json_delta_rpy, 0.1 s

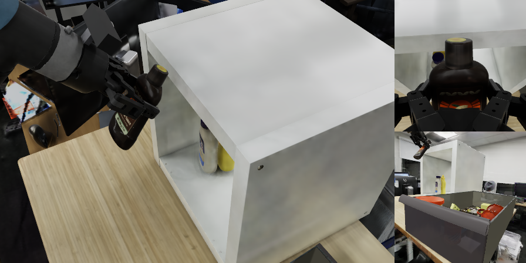R 539 20 383, 67 -8 -74, -12 -99 0, 69. Camera 348 -487 847, 35 60 -72, 86 -51 0

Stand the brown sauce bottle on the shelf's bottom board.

{"arm": {"position": {"x": 0.4, "y": 1.7, "z": -5.5}, "rotation": {"roll": 0.0, "pitch": -1.2, "yaw": 0.4}, "grip": 0.34}}
